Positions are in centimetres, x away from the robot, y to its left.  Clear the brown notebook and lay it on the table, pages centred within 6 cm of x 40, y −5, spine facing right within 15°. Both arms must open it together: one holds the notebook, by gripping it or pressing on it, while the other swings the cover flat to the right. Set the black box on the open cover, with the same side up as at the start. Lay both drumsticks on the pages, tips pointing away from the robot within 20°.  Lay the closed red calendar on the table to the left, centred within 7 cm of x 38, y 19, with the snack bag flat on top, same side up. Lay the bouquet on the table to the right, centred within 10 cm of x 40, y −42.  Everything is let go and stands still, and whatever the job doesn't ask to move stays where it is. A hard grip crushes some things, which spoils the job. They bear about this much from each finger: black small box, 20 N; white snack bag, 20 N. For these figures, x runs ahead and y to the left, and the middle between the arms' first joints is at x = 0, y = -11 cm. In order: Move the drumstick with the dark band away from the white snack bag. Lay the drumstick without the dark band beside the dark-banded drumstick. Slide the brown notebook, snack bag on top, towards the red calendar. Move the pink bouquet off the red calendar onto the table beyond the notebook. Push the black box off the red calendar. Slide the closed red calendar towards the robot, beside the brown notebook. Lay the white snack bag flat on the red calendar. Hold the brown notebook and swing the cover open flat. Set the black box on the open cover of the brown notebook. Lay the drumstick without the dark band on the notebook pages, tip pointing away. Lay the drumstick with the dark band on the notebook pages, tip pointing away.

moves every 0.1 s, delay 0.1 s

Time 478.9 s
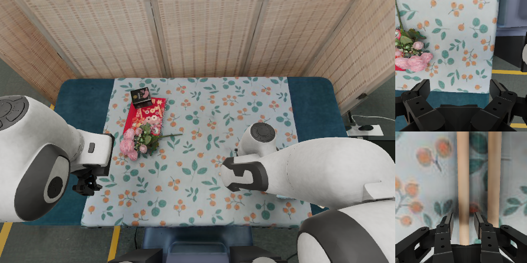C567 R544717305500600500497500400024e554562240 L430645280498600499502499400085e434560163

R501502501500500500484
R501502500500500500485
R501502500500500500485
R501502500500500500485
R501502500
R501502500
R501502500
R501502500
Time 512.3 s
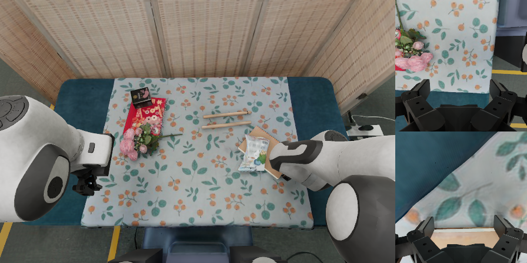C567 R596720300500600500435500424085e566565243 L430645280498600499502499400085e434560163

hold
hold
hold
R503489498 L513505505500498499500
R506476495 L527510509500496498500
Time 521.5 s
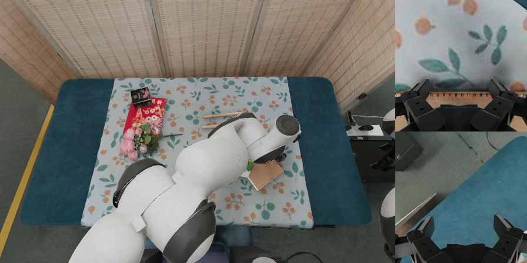C567 R662685302500600500435500424085e581565237 L576720323514598511553502415085e482604255

L464496464494514509500
L463496465494514509500
L463496466495514509500
L462495467496514509500
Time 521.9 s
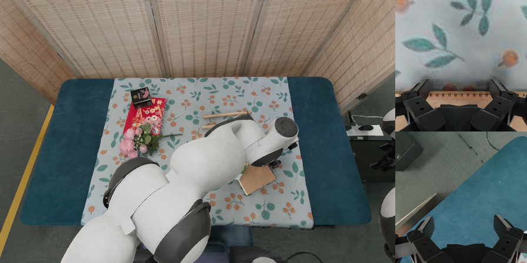C567 R662685302500600500435500424085e581565237 L569720316508600504541501409085e480600254

L461494468496514509500
L461494470497514507500
L460493471498514505500
L458493473499514504500
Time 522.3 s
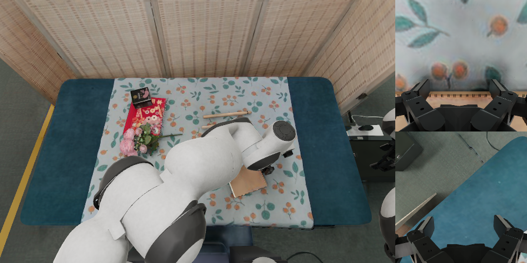C567 R662685302500600500435500424085e581565237 L562721309503600501529500404085e477595253

L458493474499513503500
L458493476500513502500
L458493477500512501500
L457493478500511501500
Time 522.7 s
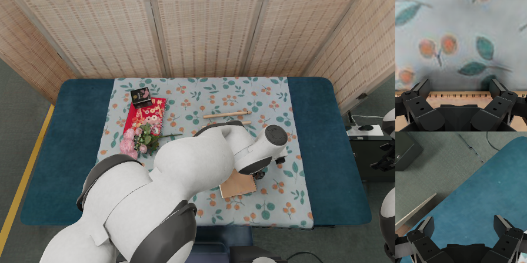C567 R662685302500600500435500424085e581565237 L553721305501600500516500401085e472589252

L457493479500511501500
L456493480500510502500
L457493481500509502500
L457493482500508501500
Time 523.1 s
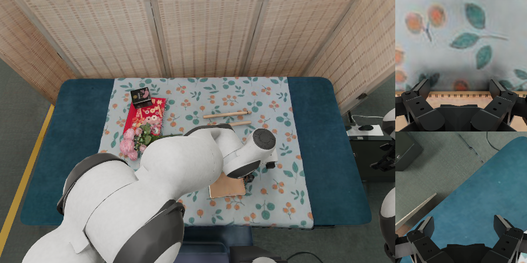C567 R662685302500600500435500424085e581565237 L544721302501600500507500400085e468585252

L458493483500507501500
L457493484500507501500
L457493485500506501500
L457493486500505501500
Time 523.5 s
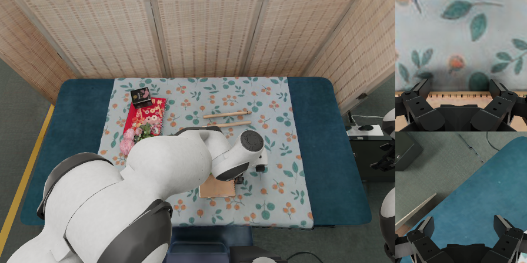C567 R662685302500600500435500424085e581565237 L536721301501600500502500400085e464581251

L457493487501504501500
L457493488501503501500
L457494488500503502500
L457494489500502502500
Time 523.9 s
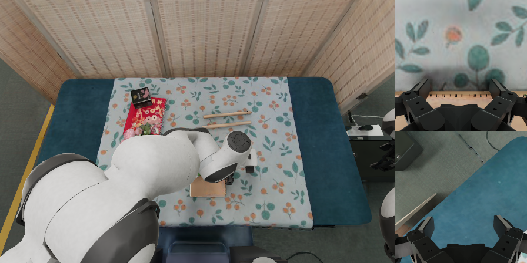C567 R662685302500600500435500424085e581565237 L527721300501600500499500400085e460578250

L457494490
L458494491501500501500
L458494491501499501500
L457494491501498501500
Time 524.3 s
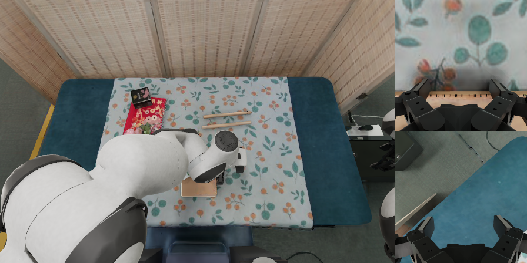C567 R662685302500600500435500424085e581565237 L517721300501600500499500400085e455575249

L457494492500497502500
L460495492500497502500
L464496492500497501500
L473496491
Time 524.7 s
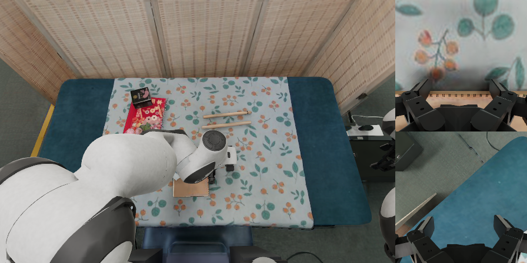C567 R662685302500600500435500424085e581565237 L510720301501600500503500400085e452573248

L480496489
L486496488
L488496488
L489496489
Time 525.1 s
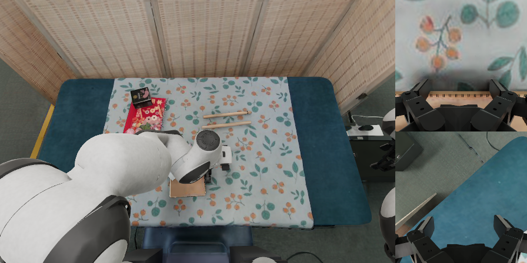C567 R662685302500600500435500424085e581565237 L506721301501600500504500400085e451573248

L489495489
L490495490
L492496493
L495497496
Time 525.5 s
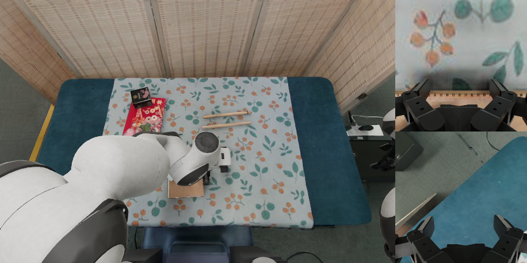C567 R662685302500600500435500424085e581565237 L505720299500600500504500400085e450572247

L499499499
hold
L503501501
L504501502
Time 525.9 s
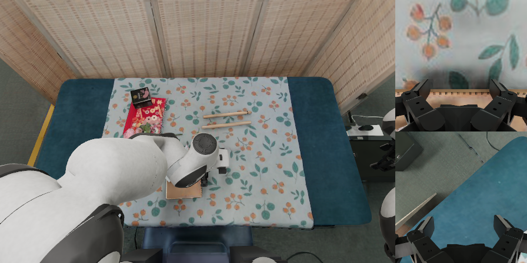C567 R662685302500600500435500424085e581565237 L503719298500600500504500400085e450570245

L504501502
L504501502
L504501502
L503501502
L503502502
L503502502
L502502501
L502503500
L501503500
L501503500
L501502500
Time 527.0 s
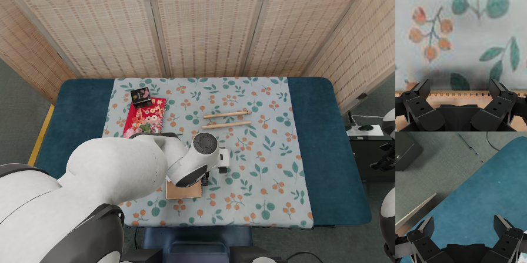C567 R662685302500600500435500424085e581565237 L504719299500600500504500400085e450570245

hold
hold
hold
hold
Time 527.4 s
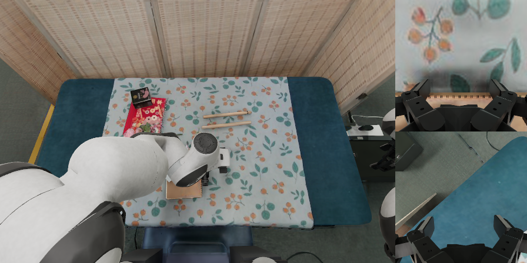C567 R662685302500600500435500424085e581565237 L504720299500600500504500400085e450571246

hold
R486500503500498500460 L503487499
R472500505500496500460 L507475499
R445501510500493500460 L505450500
R422500512500490500475 L501427500
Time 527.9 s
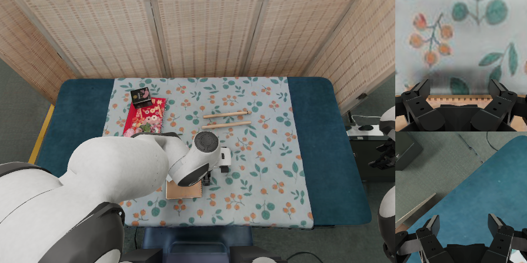C567 R660686303500600499436500423062e580564237 L506718299502600498504498400085e449570244

R405498513501488501490 L478415499502501503500
R397495511502487501500 L457412498503500503500
R396493508503487502500 L428433494504500504500
R399493505503488501500 L407457490504500504500
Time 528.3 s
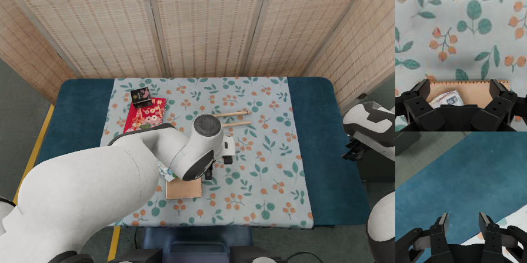C567 R632688311501600497447498415044e572561233 L503694301503600497503497400085e445561230

R402493504503488501500 L395479486503499504500
R403494504502488501500 L393491484502499503500
R404495504502487501500 L395495485502499502500
R405496505502487501500 L400494487502499502500
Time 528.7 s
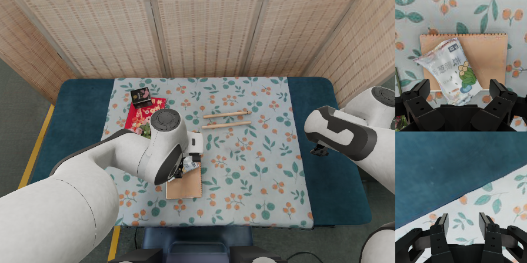C567 R606688315501600498457499410044e566557228 L477689300501600498502498400085e441555215

R407497506502487501500 L403492488503499501500
R408497506501487501500 L405490489503498501500
R409497506501488501500 L406489489503499501500
R410497507501488500500 L407489488503499501500
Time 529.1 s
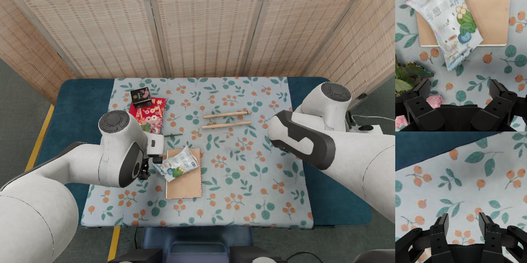C567 R578688319500600499469499405044e561556226 L448689298501600497503497400085e437553208

R411497507501489500500 L408490488503499501500
R412498509501489500500 L408491487502499502500
R413499511501489500500 L410491488
R414501515501489500500 L412492488501500503500
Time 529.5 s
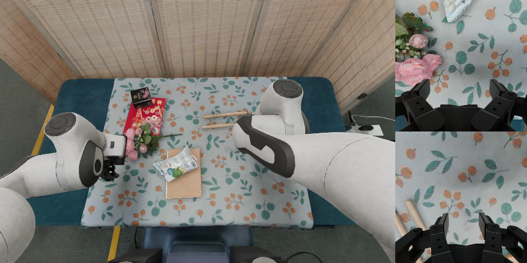C567 R549688321500600500481500402044e555556226 L420687297503600499504499400085e433553205

R414503518500490500500 L428492490501501503500
R414505519499490500500 L444492493500501503500
R414506520499490499500 L467495496499501503500
R413507520498490499500 L484497498499501503500
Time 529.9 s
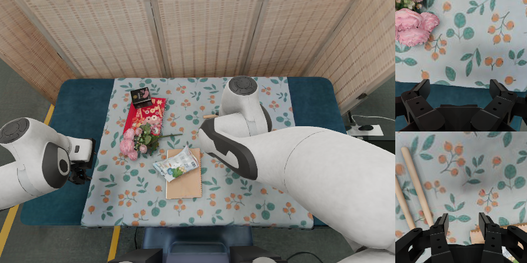C567 R522687325499600502491502400044e549558231 L399685294503600501505501400085e430553205

R413506519498490499500 L494499499498501503500
R412505520498490499500 L496501498498501503500
R412505520498490499500 L496501497498501503500
R412504521498490499500 L496501498498501503500
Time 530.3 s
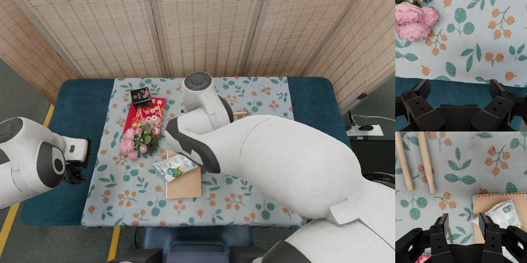C567 R491689330499600502503502400044e540565240 L397684294502600501504501400085e430553205

R415508521498489499500 L497501498
R417511521498489499500 L498500499
R442521517498490499500
R465529513498491498500
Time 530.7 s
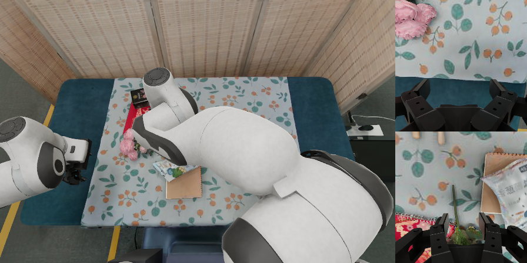C567 R466691334498600501514502401044e531573248 L396685293500600500503500400085e429553205

R486524509498494498500
R498514506498496498500
R501502504
R501494503
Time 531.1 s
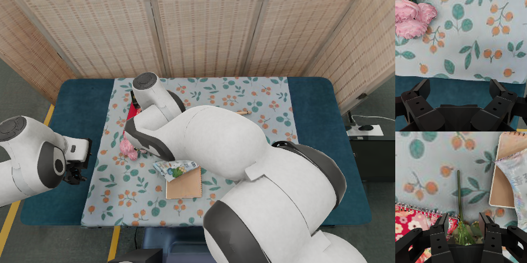C567 R462699336500600500517500401044e527579253 L396685294500600500504500400085e429553205

R502492502
R502492501
R503494500
R503496499
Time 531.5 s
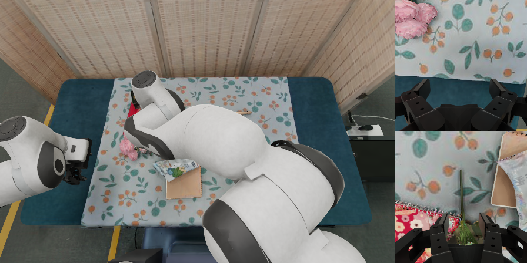C567 R462698337500600500519500402044e526580254 L396685294500600500504500400085e429553205

R503497498
R502498498
R502498498
R501499498
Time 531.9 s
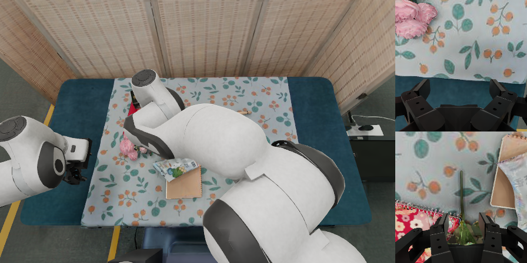C567 R462697337501600500520499402044e526580254 L396685294500600500504500400085e429553205

R501499498
R501500498
R501501498
R501501498
R501501498
hold
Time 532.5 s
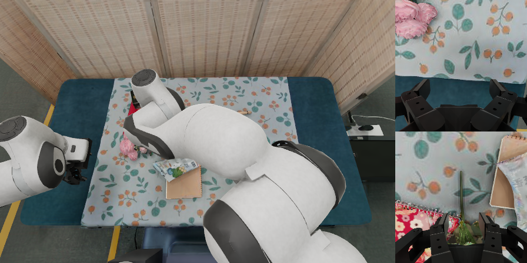C567 R462697337501600499520499402044e527580253 L396685294500600500504500400085e429553205

hold
hold
hold
hold
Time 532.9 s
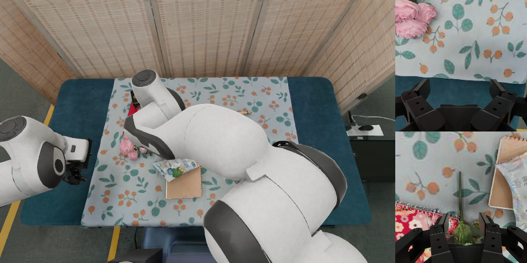C567 R462697336501600499520499402044e527579253 L396685294500600500504500400085e429553205

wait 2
R501487497501502501500
R502474494
R513478472501508501500
R523486451500514501500
R522506452499513501500
R517521463499509500500
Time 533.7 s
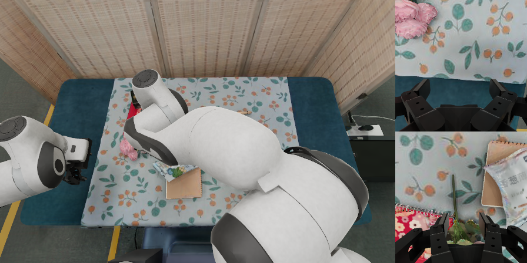C567 R466692331500600500514500401044e529574248 L396685294500600500504500400085e429553205

R508521479500505501500
R500516492500504501500
R497508499500503501500
R495503503500503501500
